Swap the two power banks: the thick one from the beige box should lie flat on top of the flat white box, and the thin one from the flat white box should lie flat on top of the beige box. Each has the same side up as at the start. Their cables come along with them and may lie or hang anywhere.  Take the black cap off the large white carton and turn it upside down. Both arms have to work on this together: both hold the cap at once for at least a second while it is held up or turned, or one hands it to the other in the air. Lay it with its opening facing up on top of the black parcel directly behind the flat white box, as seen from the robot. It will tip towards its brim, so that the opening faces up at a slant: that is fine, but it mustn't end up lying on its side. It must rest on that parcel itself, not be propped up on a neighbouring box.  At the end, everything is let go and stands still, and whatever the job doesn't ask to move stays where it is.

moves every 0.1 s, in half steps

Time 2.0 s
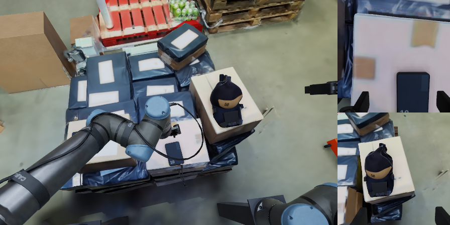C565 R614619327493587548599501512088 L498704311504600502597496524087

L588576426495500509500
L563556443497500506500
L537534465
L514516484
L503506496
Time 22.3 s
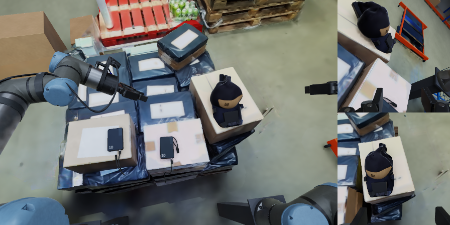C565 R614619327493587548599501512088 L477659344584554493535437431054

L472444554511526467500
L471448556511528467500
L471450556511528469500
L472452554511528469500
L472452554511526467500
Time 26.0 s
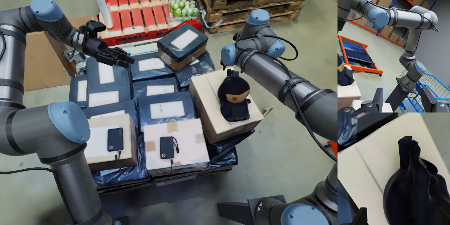C565 R583697404500600500599500483088 L464638367591514461474446420054

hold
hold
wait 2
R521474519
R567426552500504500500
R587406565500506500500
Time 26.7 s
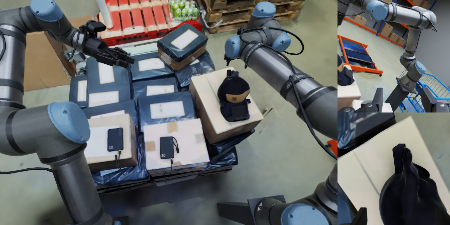C565 R590689409500600500598500482088 L464638367591514461474446420054

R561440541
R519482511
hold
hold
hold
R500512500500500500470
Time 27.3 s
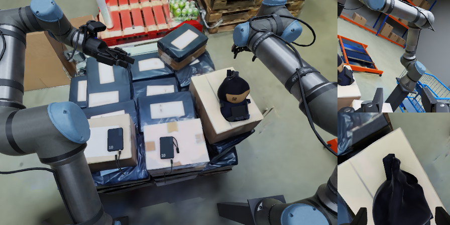C565 R595685412500600500598499481087 L464638367591514461474446420054

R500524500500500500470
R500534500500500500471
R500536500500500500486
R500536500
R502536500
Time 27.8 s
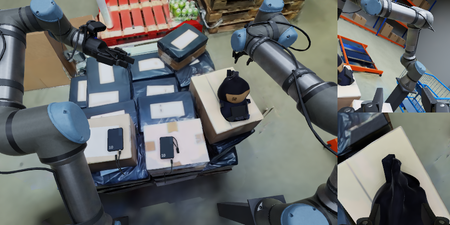C565 R595691413500600500598500481058 L464638367591514461474446420054

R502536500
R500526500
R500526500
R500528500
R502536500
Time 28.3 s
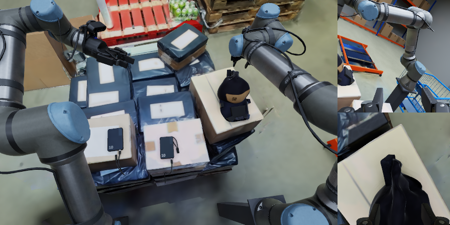C565 R595698413500600500598500481058 L464638367591514461474446420054

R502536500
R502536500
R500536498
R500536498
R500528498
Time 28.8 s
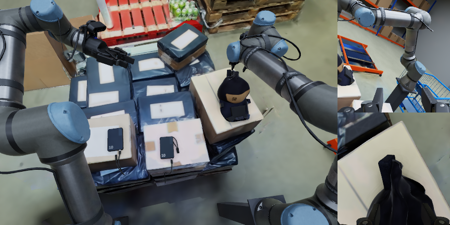C565 R595705413500600500598500481058 L464638367591514461474446420054

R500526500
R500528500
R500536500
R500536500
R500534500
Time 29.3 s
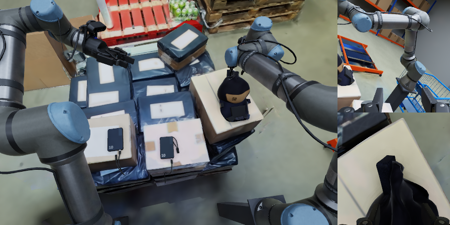C565 R595712413500600500598500481058 L464638367591514461474446420054

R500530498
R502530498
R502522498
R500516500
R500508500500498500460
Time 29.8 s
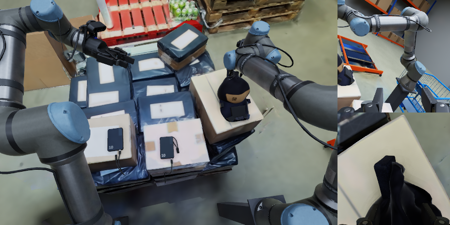C565 R595717413500600500598500481057 L464638367591514461474446420054

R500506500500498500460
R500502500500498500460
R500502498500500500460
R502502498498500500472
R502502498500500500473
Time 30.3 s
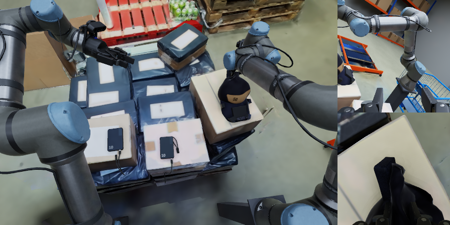C565 R595717413500600500598500482027 L464638367591514461474446420054

R500502498500500500473
R500502498
hold
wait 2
R501490496502500500490
R501482492506500501490
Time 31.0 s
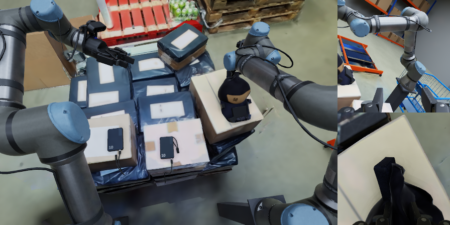C565 R595717412500600501598500482027 L464638367591514461474446420054

R502464484516500502490
R503448480524500503490
R505432468531500507490
R506424462535500507490
R507420451541500508490
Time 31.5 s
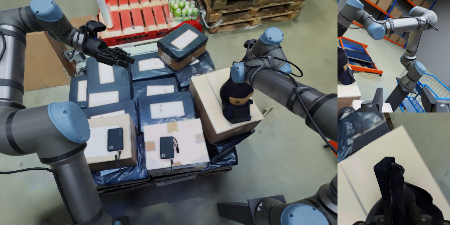C565 R596705406496598522598508482027 L464638367591514461474446420054

R508416447544500506490
R509416439544500506490
R510414435544500506490
R510408429543500508490
R511400425545500509490
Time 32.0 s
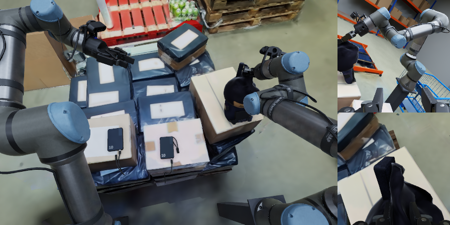C565 R599686391491584553597518487027 L464638367591514461474446420054

R509410439535500507490
R507426454528500504490
R505440466520500503490
R503440464520500503490
R501460478512500504490
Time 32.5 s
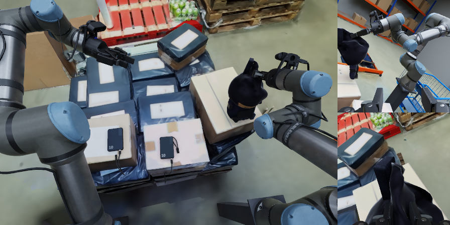C565 R600671380489572569597523491027 L464638367591514461474446420054

R499480492506500501490
R500496502
R500496502
R500496502
R500496502
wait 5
R485494506501498504490
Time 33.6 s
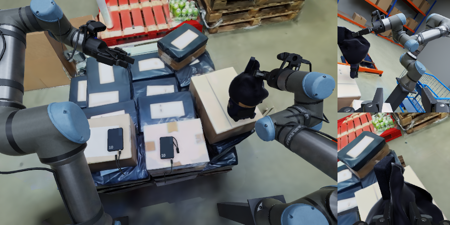C565 R600669380489571570597524492027 L464638367591514461474446420054

R444480524504490515490
R382460547508478527490
R323440563512466540490
R283424561517456547490
R258410549518448553490
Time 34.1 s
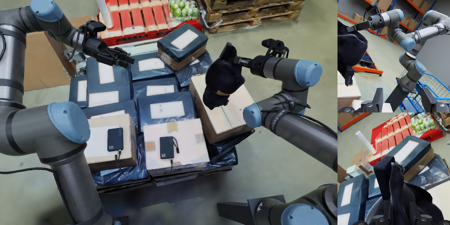C565 R567657391455557569586548516027 L464638367591514461474446420054

R250404526518440553490
R257406501517436551490
R279416474517436547490
R312432456516440541490
R350450446513446532490
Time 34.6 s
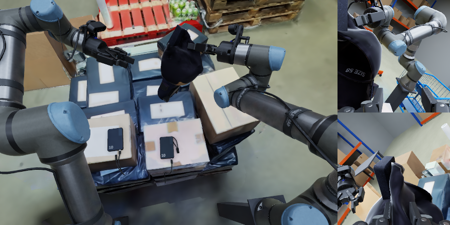C565 R520638390414525545549568555027 L464638367591514461474446420054

R392468448511458522490
R435484462506472513490
R472496484503488507490
R492504497
R500504500
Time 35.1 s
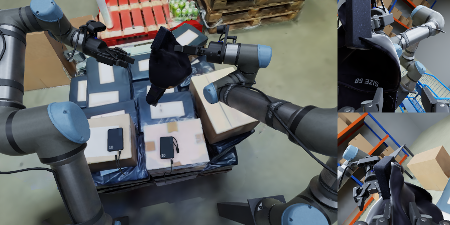C565 R506633382405513528529568567027 L464638367591514461474446420054

R498504500
R498504500
R498504500
R500504500
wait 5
L532504491502500498500
L602516467505502497500
L663526437507502495500
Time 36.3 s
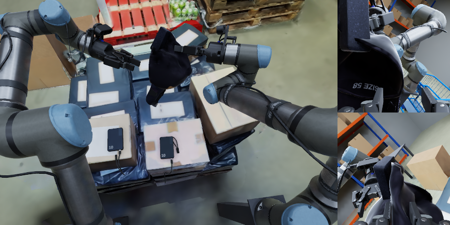C565 R506634382405514528529569567027 L475641363591513461473448419054

L651522433507502495500
L579510459
L520500489
hold
hold
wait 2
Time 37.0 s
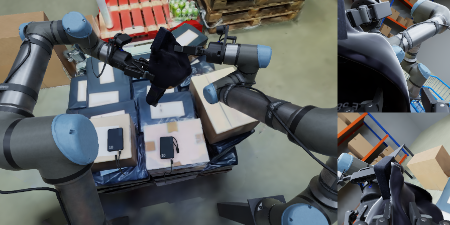C565 R506634382405514528529569567027 L489643357591512461472450418054

L500498500500500500460
L500498500500500500460
L500498500500500500460
L500498500500500500461
L500498500500500500477
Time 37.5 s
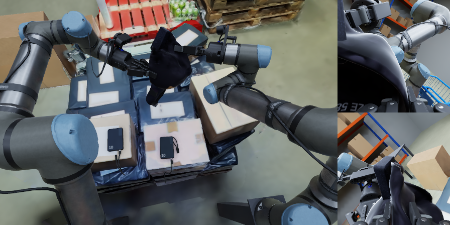C565 R506634383405514528529569567027 L489643357591512461471450418012

L500500500500500500486
L500500500500500500489
L500500500500500500489
L500500500500500500489
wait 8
R498500500500500500531
R498500500500500500531
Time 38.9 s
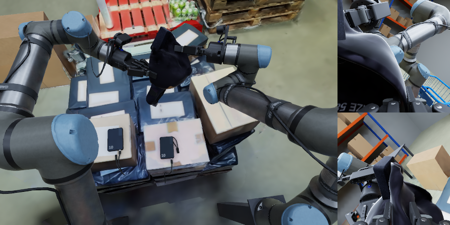C565 R506634382405514528529569567031 L489642357591512461471450418010

R498500500500500500531
R500500500500500500523 L500500500500500500490
R500500500500500500511 L500500500500500500490
L500500500500500500490
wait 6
R518488505
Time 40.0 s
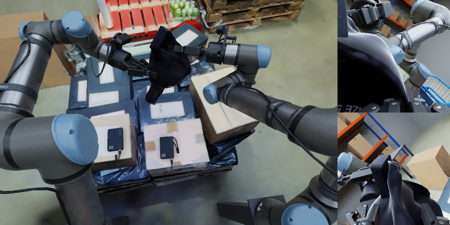C565 R506634382405514528529569566058 L489642357591512461471450418009

R535474511
R567450510
R584432506
R596422490
R596424480
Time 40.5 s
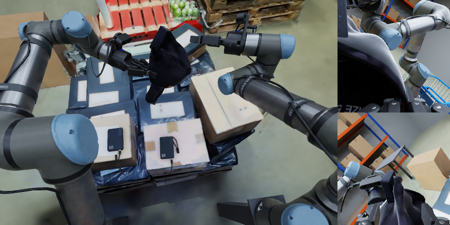C565 R522622383405514528529569566058 L489642357591512461471450418009

R561450481
R527478492
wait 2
L502506498
L507520493499506506490
L514540486496512514490
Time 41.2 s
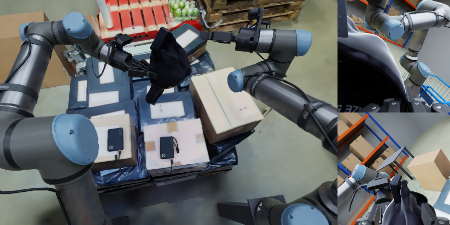C565 R528618381405514528529569566058 L490644356590514459471449419009

L521562479495518521490
L526586477494520527490
L528606476493522535490
L530620478494524544490
L529630482497522548490
